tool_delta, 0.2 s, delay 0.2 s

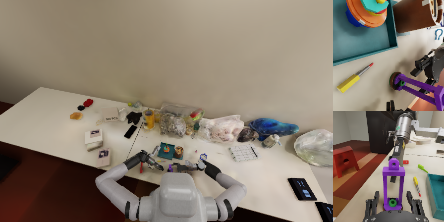R 79 1199 344, -98 17 -4, -4 2 100, 60. L -10 1223 345, 62 76 -20, 69 -65 -31, 0. Camera 1269, 2 76 65, 100 -2 0

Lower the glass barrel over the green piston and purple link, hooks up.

R502502485500501500501 L499496500501500500500
